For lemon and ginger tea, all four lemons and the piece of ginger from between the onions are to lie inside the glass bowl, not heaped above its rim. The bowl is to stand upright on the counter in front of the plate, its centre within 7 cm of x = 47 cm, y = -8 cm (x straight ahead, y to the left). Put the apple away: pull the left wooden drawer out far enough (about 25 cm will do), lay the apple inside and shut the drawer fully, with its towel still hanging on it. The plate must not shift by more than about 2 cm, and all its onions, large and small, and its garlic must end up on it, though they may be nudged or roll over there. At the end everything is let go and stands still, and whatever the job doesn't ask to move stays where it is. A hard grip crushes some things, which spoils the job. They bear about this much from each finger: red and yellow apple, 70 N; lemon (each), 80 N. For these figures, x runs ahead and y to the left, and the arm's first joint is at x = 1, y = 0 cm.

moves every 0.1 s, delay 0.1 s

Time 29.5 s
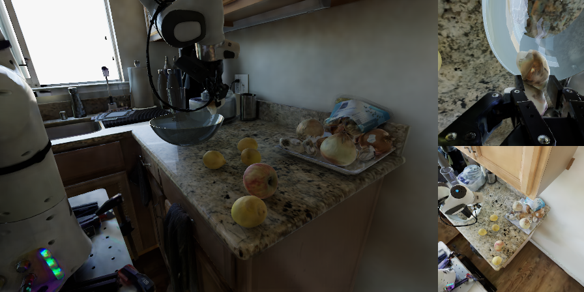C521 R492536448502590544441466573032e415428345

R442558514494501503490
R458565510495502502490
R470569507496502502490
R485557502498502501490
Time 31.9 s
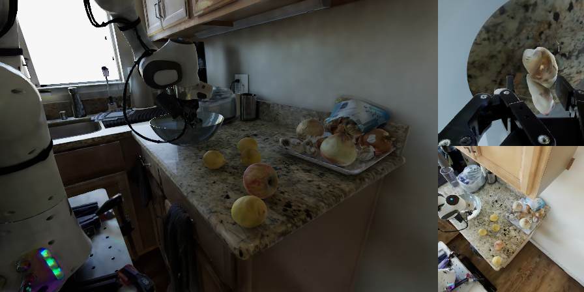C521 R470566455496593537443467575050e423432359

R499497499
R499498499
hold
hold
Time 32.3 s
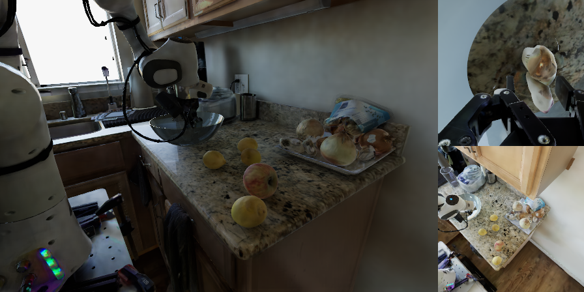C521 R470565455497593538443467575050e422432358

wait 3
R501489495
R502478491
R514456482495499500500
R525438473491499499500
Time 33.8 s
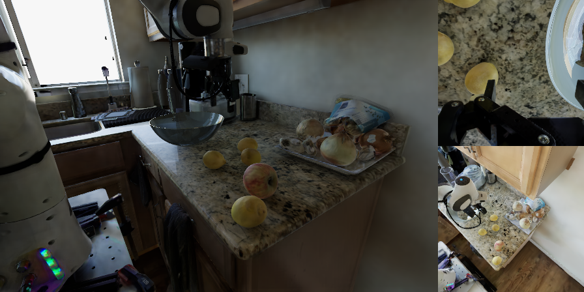C521 R506542428501600508440494579088e423430348

R559539483491498501500
R546530489494498501500
R530518497496498501500
R520509501497498500500
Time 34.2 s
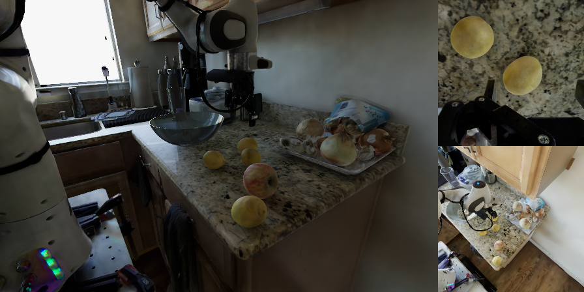C521 R519552422500600502439498580088e433433354

R514504502
R511503501
R509504500
R509505500
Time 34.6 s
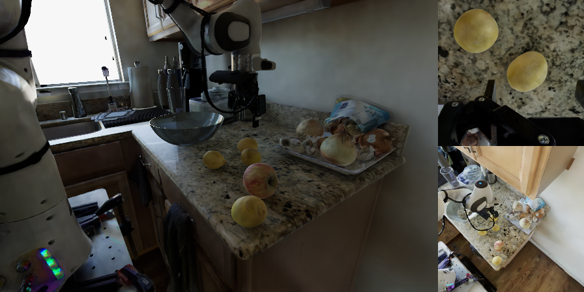C521 R520552422500600501439499579088e435434355

R508505501
R507505501
R504503501
R501501501
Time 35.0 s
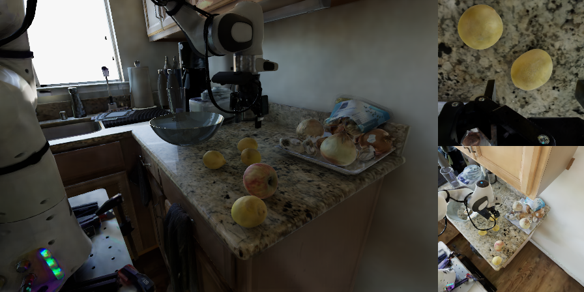C521 R522553422500600500438500579088e436435356

hold
R498498500
R498498499
R499499499
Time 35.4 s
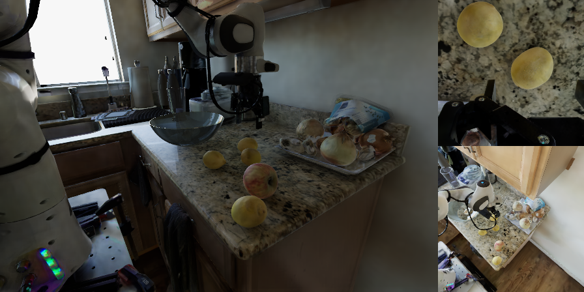C521 R522553423500600500438500578088e437436357

R499499499
R499499499
R498499499
R498499499
R498499499
R498510502
R497521505
R497539505
R499554506
R502554505
R503548505
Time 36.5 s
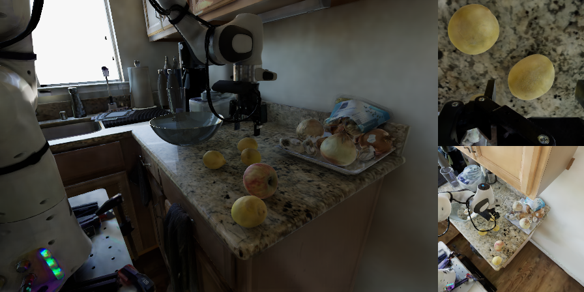C521 R521564423499600499437500578088e440438359

R504531505
R504516505
R504507505501502498500
R504503505501502498500
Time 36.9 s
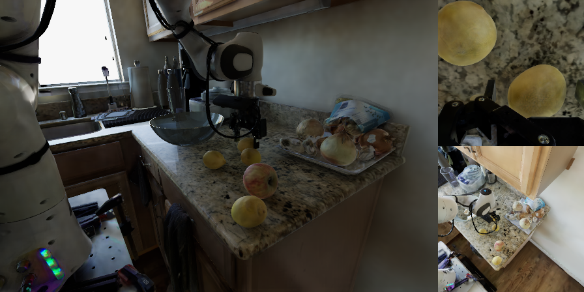C521 R521570423498600499437500578088e444440361

R504503505501502498500
R504503505501501498500
R503503505
R502504503
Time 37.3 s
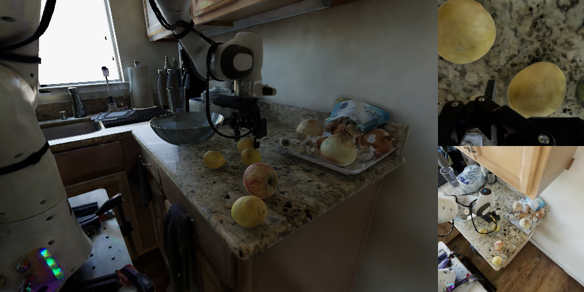C521 R521570424499600500438500579088e444440361

R501504502
R501503500
R501502499
hold
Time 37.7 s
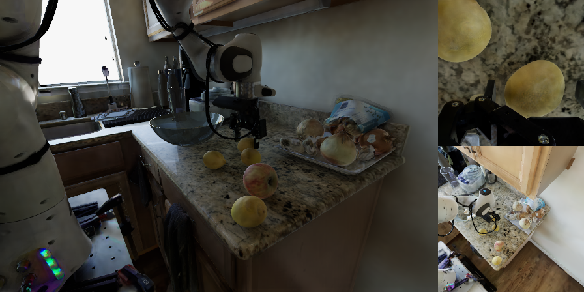C521 R521571424500600500438500579088e444440362

hold
hold
hold
hold
R500499500501500500460
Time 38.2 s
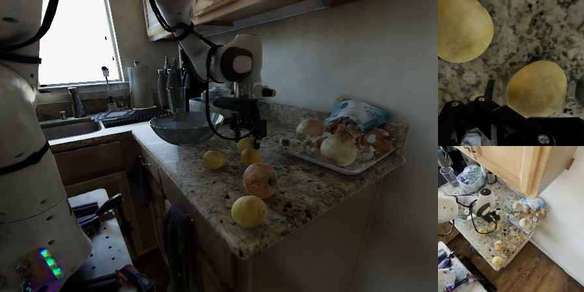C521 R521572424500600500438500579088e444441362

R500499500501500500460
R500499500500500500460
R500499500500500500460
R500499500500500500460
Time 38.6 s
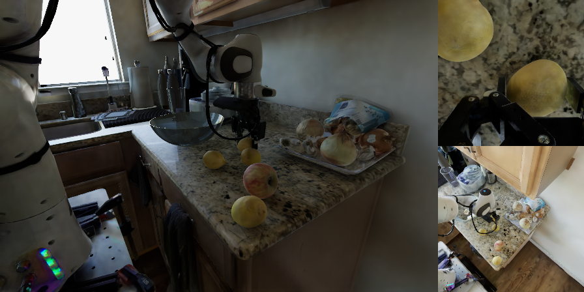C521 R522571424500600500438500579059e444441362

R499499500500500500460
R497487500500500500460
R496475500500501500460
R484453503501504500490
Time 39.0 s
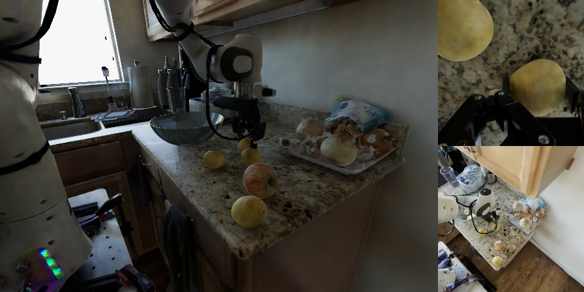C521 R522571425501600500438500579059e442439361

R471433504502506500490
R453421507504510501490
R438417508505513501490
R423426510505515501490
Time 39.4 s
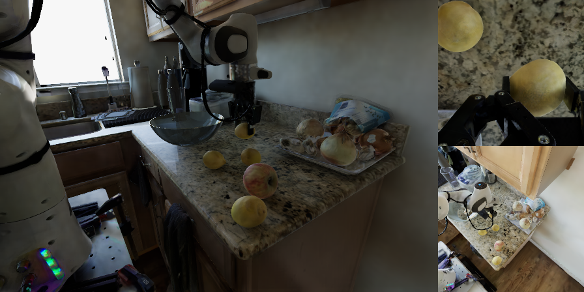C521 R516552429502600503445498583059e433434356

R415437510505516501490
R409454514506518501490
R406468517506519501490
R406486520506519501490
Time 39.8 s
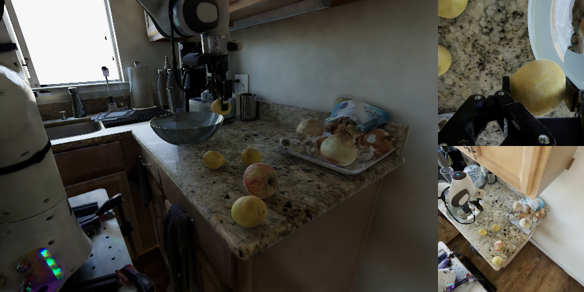C521 R493535437503600509459493591059e417429347

R409499524506519500490
R417517528507518499490
R424530532507518499490
R439548532506517499490
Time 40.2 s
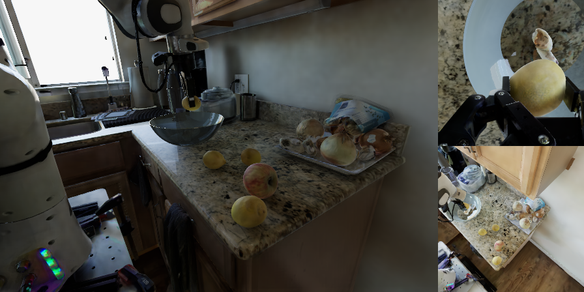C521 R467537447506599514475488596059e408428343

R452560533506516500490
R474568528504512500490
R489571523503509501490
R499559516501506502490
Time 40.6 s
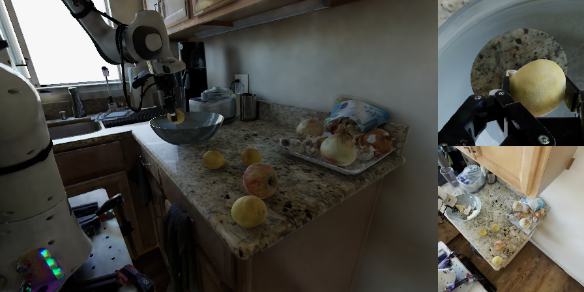C521 R454554455510598518487483598058e411429350

R503546511501504502490
R504527507
R504512506
R504503505501501500517
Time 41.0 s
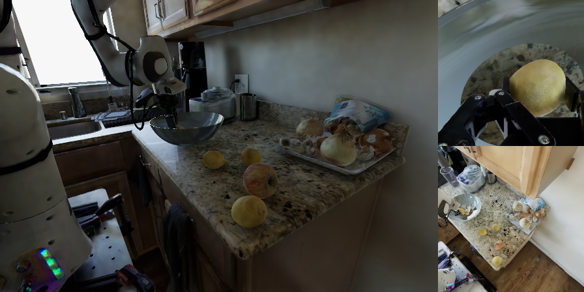C521 R454567457508598518490482598058e419431358

R504500504501501499517
R504499503500501499517
R503500503500501500512
R503500502
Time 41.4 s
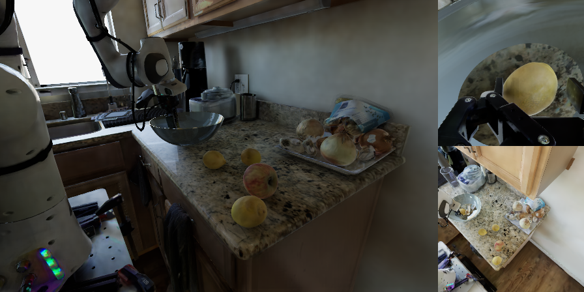C521 R454566458509598519490482598075e420432359

R503501501
R502502500
R501502500
R499502500
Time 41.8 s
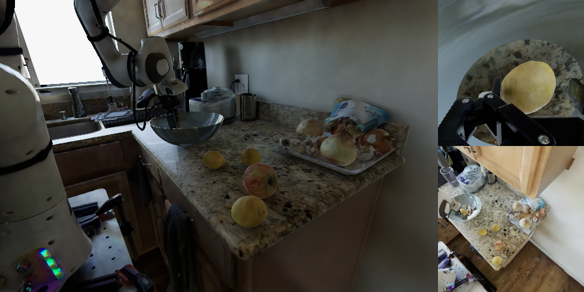C521 R455566458509598519491482598075e420432359

R498501501
hold
hold
hold
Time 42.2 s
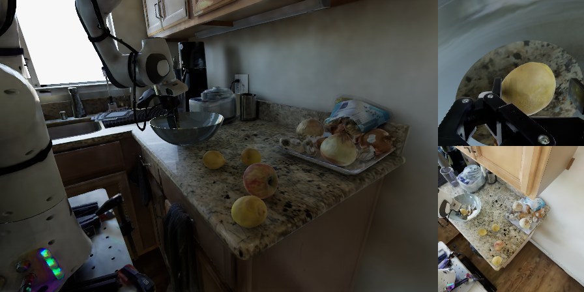C521 R455567458509598519491482598075e421432359

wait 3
R500489495
R500478492
R508460478498500500500
R516443464497499501500
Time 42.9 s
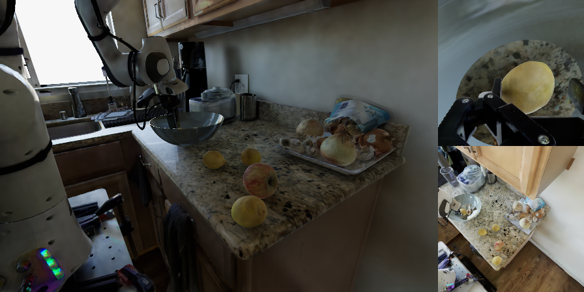C521 R455564457508598518492483598075e418431356

R527438447495498501513
R535438436494497502513
R540452427494497502511
R541465422494497503500
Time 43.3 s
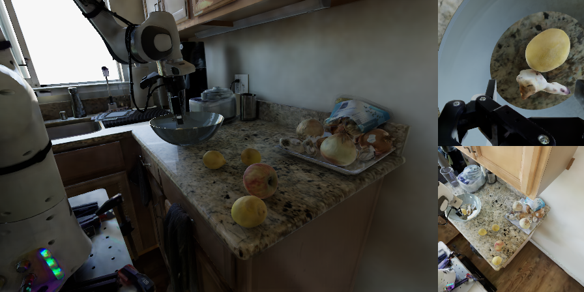C521 R466548443506599510492490599088e410428346

R540483420495497504500
R538496420495497505500
R536508422496497504500
R535517423496496504500
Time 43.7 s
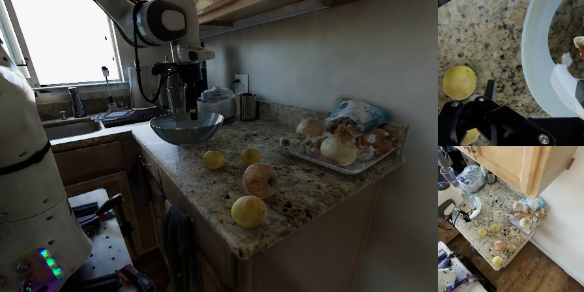C521 R481544419503600503492497600088e406427339

R531521431497496502500
R527523438498496502500
R519519456499496501500
R514516470501497500500
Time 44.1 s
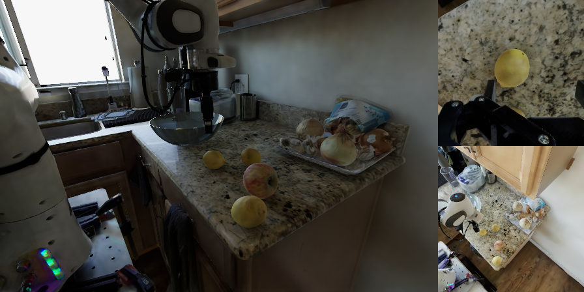C521 R491550399499600499491501600088e407427337

R508511486502497499500
R504507495502497498500
R502505499502497498500
R501503500502497498500
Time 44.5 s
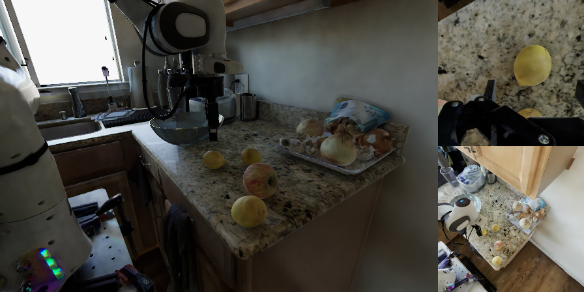C521 R493552396499600498491502600088e408427337

R501503500502497498500
R501503500502497499500
R500503500502498499500
hold
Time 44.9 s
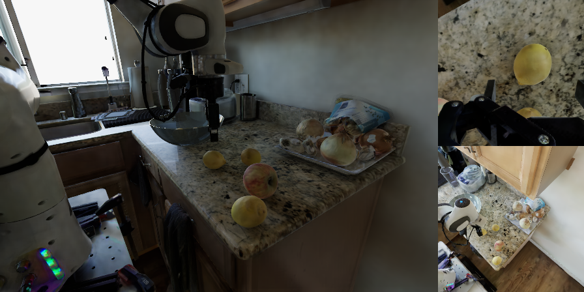C521 R493553396500600499489501599088e408427337

hold
R498499501
R498498502
R498498502
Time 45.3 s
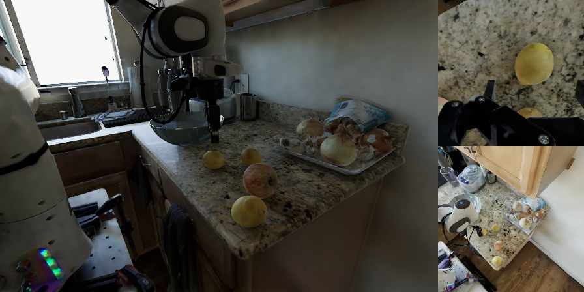C521 R493553395500600499488501599088e408427337

R498498502
R499498501
R499498501
hold
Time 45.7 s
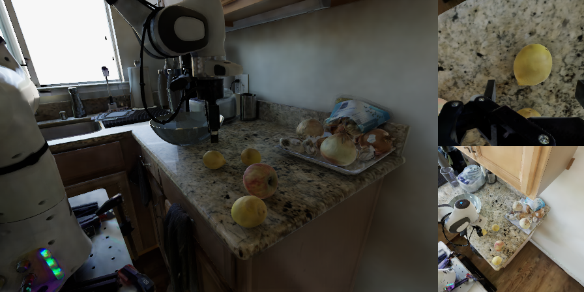C521 R493553396500600500488500599088e408427337

hold
hold
hold
hold
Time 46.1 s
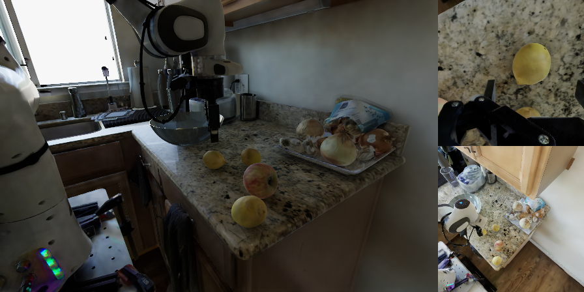C521 R493553396500600500489500599088e408427337

hold
R497512502
R496523504
R497540505
R499554505
R501553505
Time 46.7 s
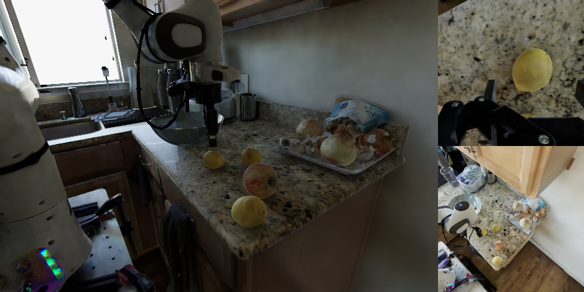C521 R491559396501600501488499599088e411427339

R502547505
R503531506
R503518506
R503509506
